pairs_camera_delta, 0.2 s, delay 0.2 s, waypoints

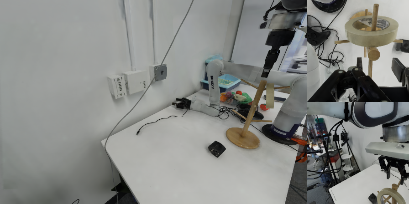R 492 -124 545, 5 88 48, -67 38 -63, 52. Camera 553, -5 -88 -48

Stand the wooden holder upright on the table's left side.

position x=+5 y=+37 z=+20 rotation rx=-0.6 ry=-3.6 rz=-2.3 grip=+1
